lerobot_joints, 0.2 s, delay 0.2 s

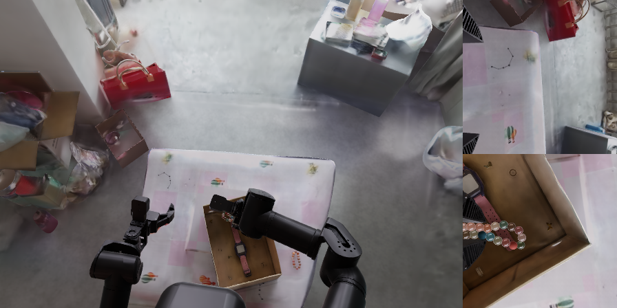R joints -62 -25 86 -92 -30 67 26, 443 -57 128, 11 17 -98, 97 -22 7, 19. L joints 12 9 1 -125 6 54 -5, 469 227 204, 80 -12 -58, -14 -99 2, 94. Camera 78 -49 1401, 45 2 -89, 8 -100 1
{"right_j1.pos": -61.7, "right_j2.pos": -25.3, "right_j3.pos": 86.2, "right_j4.pos": -91.7, "right_j5.pos": -30.4, "right_j6.pos": 67.3, "right_j7.pos": 26.5, "right_grip.pos": 20, "left_j1.pos": 12.4, "left_j2.pos": 8.6, "left_j3.pos": 0.9, "left_j4.pos": -125.0, "left_j5.pos": 5.8, "left_j6.pos": 53.7, "left_j7.pos": -5.3, "left_grip.pos": 100}

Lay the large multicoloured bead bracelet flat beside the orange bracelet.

{"right_j1.pos": -62.6, "right_j2.pos": -31.0, "right_j3.pos": 80.7, "right_j4.pos": -103.8, "right_j5.pos": -33.4, "right_j6.pos": 71.7, "right_j7.pos": 23.6, "right_grip.pos": 0, "left_j1.pos": 12.4, "left_j2.pos": 8.6, "left_j3.pos": 0.9, "left_j4.pos": -125.0, "left_j5.pos": 5.8, "left_j6.pos": 53.7, "left_j7.pos": -5.3, "left_grip.pos": 100}
